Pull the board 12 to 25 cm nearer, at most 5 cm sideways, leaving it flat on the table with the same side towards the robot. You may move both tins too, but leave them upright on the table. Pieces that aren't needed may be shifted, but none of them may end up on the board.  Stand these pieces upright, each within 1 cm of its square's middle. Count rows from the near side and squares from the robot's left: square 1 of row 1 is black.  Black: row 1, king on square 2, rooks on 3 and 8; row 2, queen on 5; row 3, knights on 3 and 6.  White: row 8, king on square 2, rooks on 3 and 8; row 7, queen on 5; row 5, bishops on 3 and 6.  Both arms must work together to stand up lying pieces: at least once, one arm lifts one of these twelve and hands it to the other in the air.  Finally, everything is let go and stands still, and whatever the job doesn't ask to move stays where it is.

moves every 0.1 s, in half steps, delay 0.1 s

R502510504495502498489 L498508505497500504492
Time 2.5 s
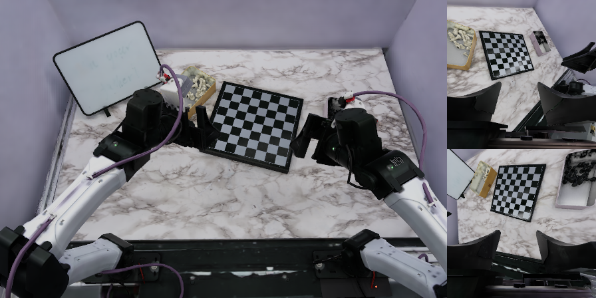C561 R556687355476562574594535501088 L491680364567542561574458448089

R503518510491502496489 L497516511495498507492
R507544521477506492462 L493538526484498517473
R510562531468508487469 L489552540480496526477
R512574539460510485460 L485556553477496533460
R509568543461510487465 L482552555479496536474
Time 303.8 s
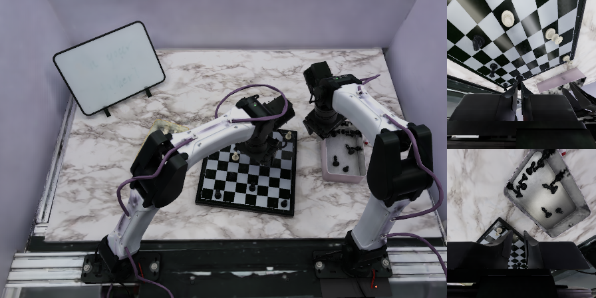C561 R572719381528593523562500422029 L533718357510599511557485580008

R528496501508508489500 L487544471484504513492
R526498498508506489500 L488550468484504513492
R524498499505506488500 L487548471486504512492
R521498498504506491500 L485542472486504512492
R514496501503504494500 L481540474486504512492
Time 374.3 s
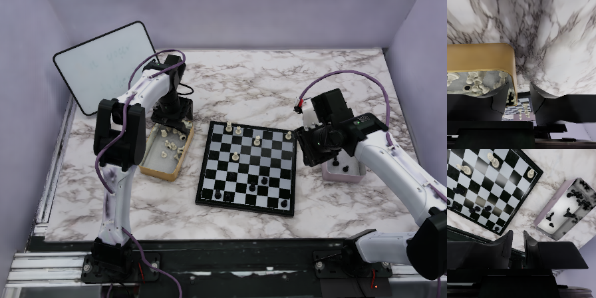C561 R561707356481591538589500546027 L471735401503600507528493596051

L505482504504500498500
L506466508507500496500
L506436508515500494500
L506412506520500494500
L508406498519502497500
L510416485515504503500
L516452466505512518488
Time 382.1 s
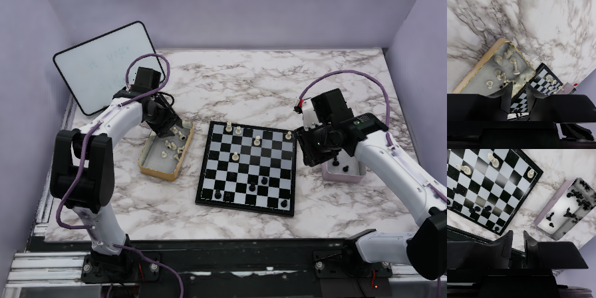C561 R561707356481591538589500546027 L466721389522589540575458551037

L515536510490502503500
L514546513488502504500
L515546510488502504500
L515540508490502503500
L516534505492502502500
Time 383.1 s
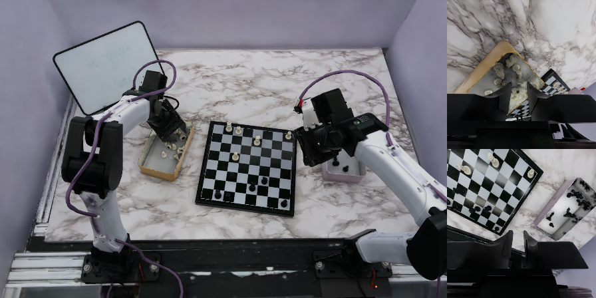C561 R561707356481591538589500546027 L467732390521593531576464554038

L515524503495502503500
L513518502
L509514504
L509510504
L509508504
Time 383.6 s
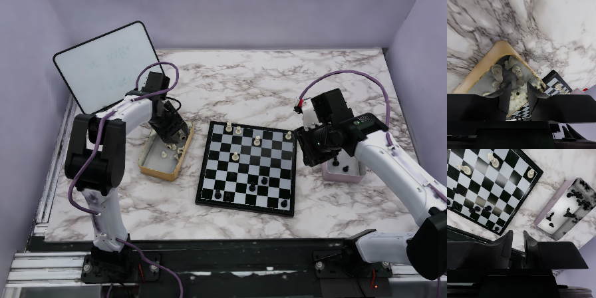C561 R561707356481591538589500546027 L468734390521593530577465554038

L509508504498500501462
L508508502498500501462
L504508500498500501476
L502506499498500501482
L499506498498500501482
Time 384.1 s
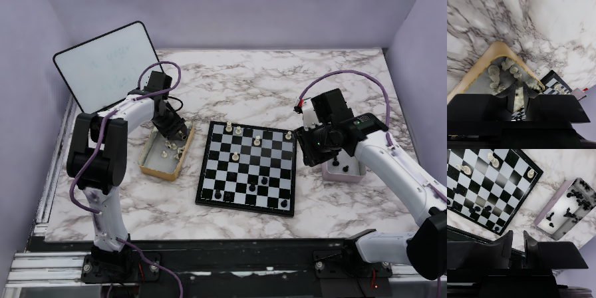C561 R561707356481591538589500546027 L469734391521593530577465554019

L499506498498500501482
L498506496
L498506496
L498506496
L498506496
L498506496
L498506496
L498504496
L498504496
R486494503495498503500 L497486495502500499490
R471490504491498505500 L495466496508498498490
R442482510485496510506 L492446493512498498490
R420474511480494513506 L488426490518496495490
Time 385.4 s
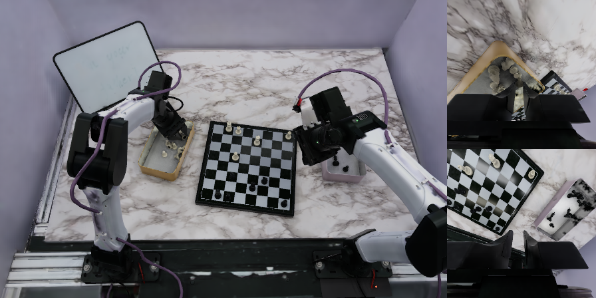C561 R559706357480591536588501547028 L469734391521593530577465554019

R410472509474494516505 L486408491522496495490
R410472505472494515500 L486396496528496492490
R411474500468496517500 L486394499530496493490
R410474496467496515500 L484402495528498492490
R432480491473498512500 L487422498522498495490
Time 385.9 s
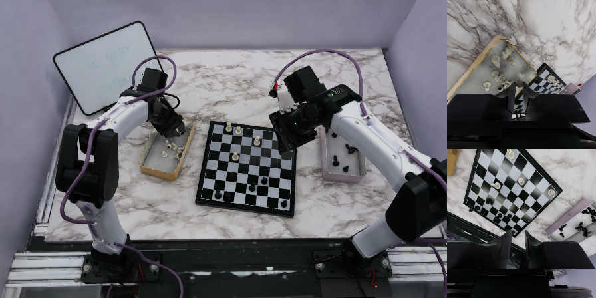C561 R542701362470592524585514551033 L468723389522590538576460551019

R431480489473496512500 L495438496525504496490
R430478487471496513500 L505454488528508497490
R416472495467494515500 L514460484532514497490
R432480491473496512500 L512454496532514497490
R432494486472496511500 L528446501542520498490
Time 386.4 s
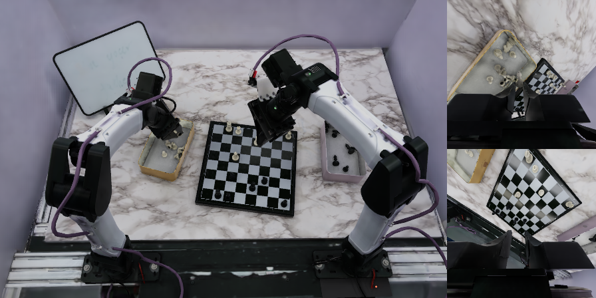C561 R527696365462592511581528552033 L468720385523587543577456547019

R429500481469496510500 L538446498548526497490
R438498485475496509500 L532452497544524497490
R446526483480496506500 L537448496548528497490
R464552474485500501500 L539444502555530498490
R475544479489500501500 L547448491558534499490
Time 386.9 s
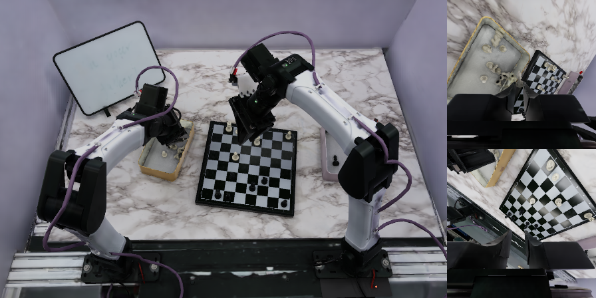C561 R515697365457590500578537550033 L473719381529580553582451530019

R483536484492500502500 L552444488563536498490
R486514496 L554438494566536497490
R491510500 L553438497566536497490
R494508497 L553436497566536497490
R495510496 L553434497568536496490
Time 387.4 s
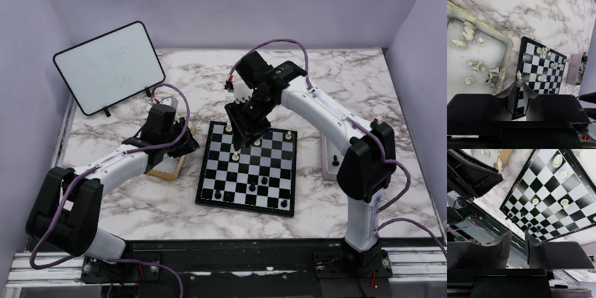C561 R513701363457590499578538550033 L482720374540568562586449500019

R497510495 L553434492568536496490
R498508496 L553432490570536495490
R499506498 L556428491569536493490
R499504498 L556426491569536493490
L555424489568536491490
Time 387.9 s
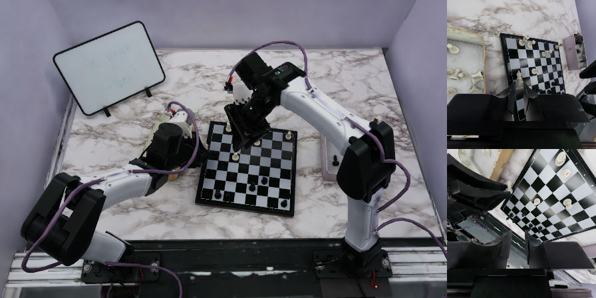C561 R513702362456590497578540549033 L490721368553552567584454469019

L554426487568536491490
L556430482568538491490
L559436478566540492490
L543442484553532492490
L541440483550530492490
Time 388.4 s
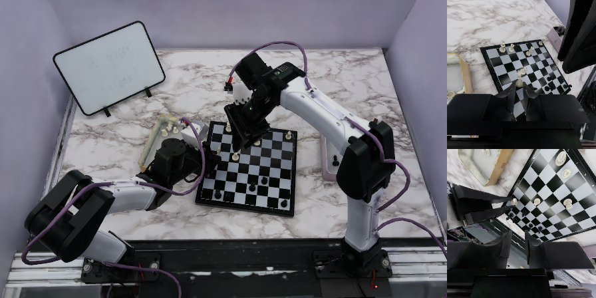C561 R513702362456590497578540549033 L498718364566535567575467443019

L537438485549528490490
L539444479547528491490
L531452481536524492490
L526450484534520491490
L524446485533520489490
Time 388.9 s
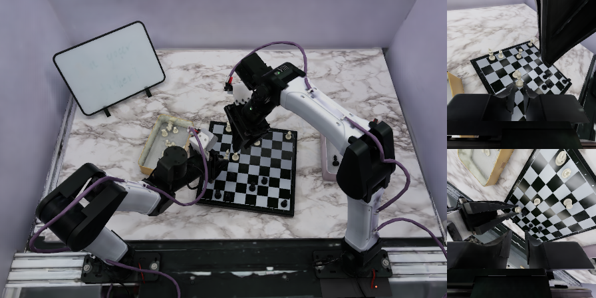C561 R513702362456590497578540549033 L504716362574524563567479429019

L525454482531520490490
L525460478532520492490
L525458478532520492490
L523456479529520491490
L517454484527516490490
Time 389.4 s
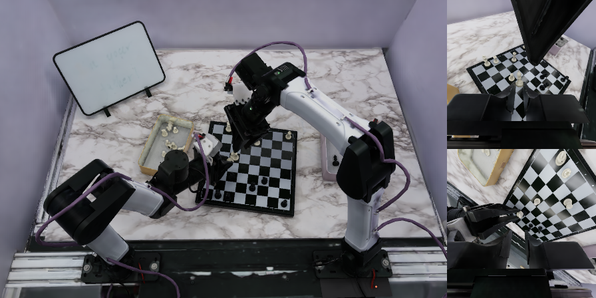C561 R513702362456590497578540549033 L507716359579519559562485423019

L510454490522512491490
L508458489518510491490
L506462490516510492490
L506464490516510492490
L504466491514508492490
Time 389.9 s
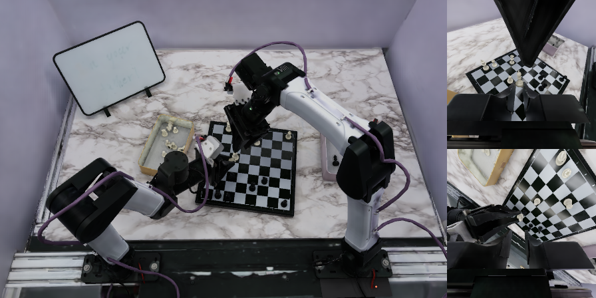C561 R513702362456590497578540549033 L508715359580516557559488420019

L504468495511504492490
L502474499508502494490
L500480500504500495490
L498490501
hold
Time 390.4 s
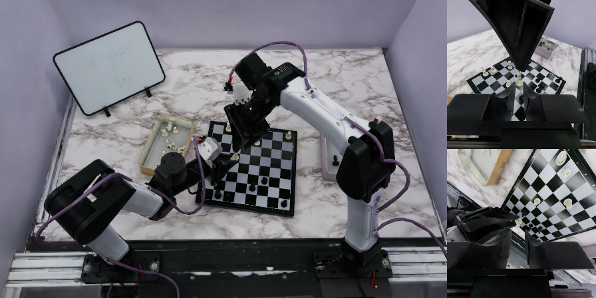C561 R513702362456590497578540549033 L509710358583510555556491418019

L498506501
L498508501
L498508501
L498508501
L498508501
L498508501
L498508501
L498508501
L498506501
L498504501
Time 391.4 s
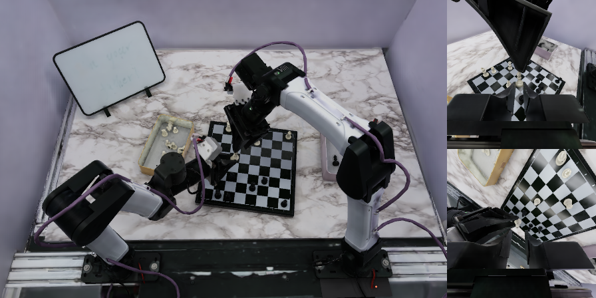C561 R513702362456590497578540549033 L509710358583510555556491418019

L499504503
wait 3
R497500499
R495502498
R492510498496498497500
R489516497
R490518498495498496500
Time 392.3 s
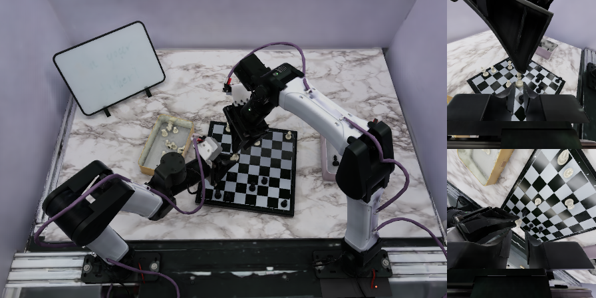C561 R512704361457590495578540549033 L509711358583510555556491418019

R489514501
R490508503499498498500
R493502504
R491502505
R489502506500500500500
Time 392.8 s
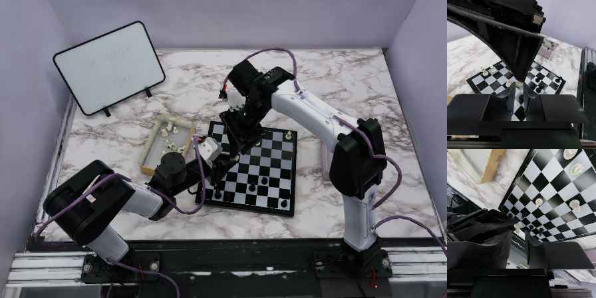C561 R511708361460591491578539549033 L509711358583511555556490418019

R489500506
R492498506
R493490508
R493484508
R493482508
